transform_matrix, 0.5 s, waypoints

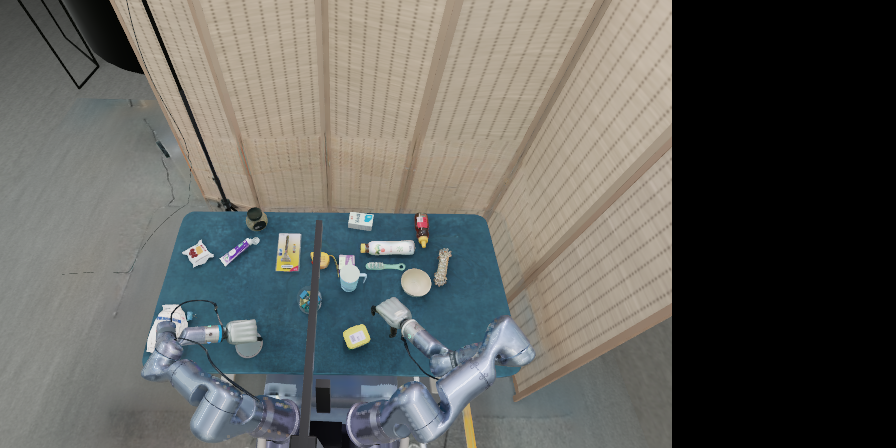R 310 -185 143, -28 37 -88, 79 61 0, 83, tips -32 80 125, -43 150 130, -41 81 83, -52 85 62, -65 76 51. L 281 296 1, 1 -1 -100, 25 -97 2, 0, tips -16 100 97, -3 110 139, 11 77 95, 23 85 78, 40 86 69. Camera -98 -38 1365, 56 2 -83, 3 -100 0
right matrix: -0.543 0.790 -0.285 0.310 0.696 0.613 0.374 -0.185 0.470 0.005 -0.883 0.143; gripper: 0.083; thumb: -0.032 0.080 0.125; index: -0.043 0.150 0.130; middle: -0.041 0.081 0.083; ring: -0.052 0.085 0.062; little: -0.065 0.076 0.051
left matrix: 0.967 0.255 0.012 0.281 0.255 -0.967 -0.013 0.296 0.009 0.016 -1.000 0.001; gripper: 0.000; thumb: -0.016 0.100 0.097; index: -0.003 0.110 0.139; middle: 0.011 0.077 0.095; ring: 0.023 0.085 0.078; little: 0.040 0.086 0.069

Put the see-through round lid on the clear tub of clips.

right gripper: 0.088; thumb: -0.032 0.080 0.124; index: -0.043 0.149 0.130
left matrix: 0.966 0.257 0.009 0.261 0.257 -0.966 0.000 0.297 0.008 0.002 -1.000 0.001; thumb: -0.016 0.100 0.098; index: -0.003 0.110 0.138
